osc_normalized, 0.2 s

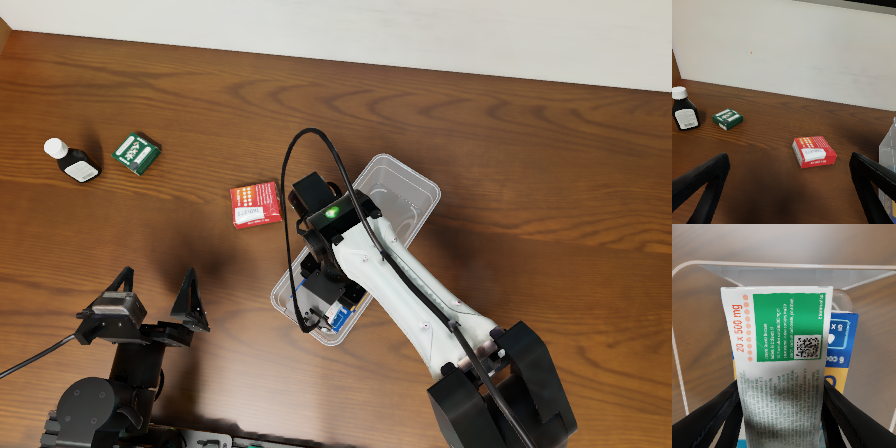R 276 23 53, -16 7 -98, 49 87 -2, 49. L 243 260 176, 99 6 -12, 7 -99 11, 89. Camera 156 -1 761, 31 5 -95, 12 -99 -1

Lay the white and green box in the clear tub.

[-0.008, 0.009, -0.003, -0.003, 0.003, 0.014, -0.02, 0.000, 0.000, 0.000, 0.000, 0.000, 0.000, -1.00]
